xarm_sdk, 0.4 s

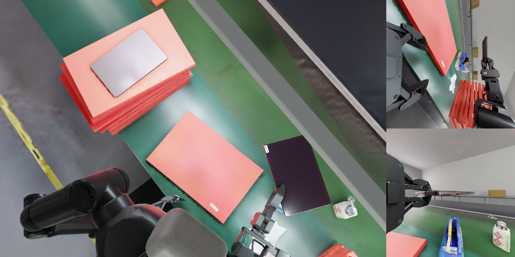R 441 -93 244, 94 34 -4, -4 -1 -100, 10. L 127 32 33, 82 -48 -32, -51 -86 0, 89. Camera 180 71 1395, 12 16 -98, 79 -61 0
right.set_servo_cartesian([441.0, -92.6, 244.2, -92.3, 0.2, -69.8])
right.set_gripper_position(90)
left.set_servo_cartesian([126.6, 32.0, 33.3, -179.7, -71.2, -30.8])
left.set_gripper_position(821)

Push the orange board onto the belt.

right.set_servo_cartesian([441.3, -93.2, 245.4, -92.2, 0.0, -69.9])
right.set_gripper_position(0)
left.set_servo_cartesian([127.1, 33.1, 26.3, -179.1, -71.2, -31.5])
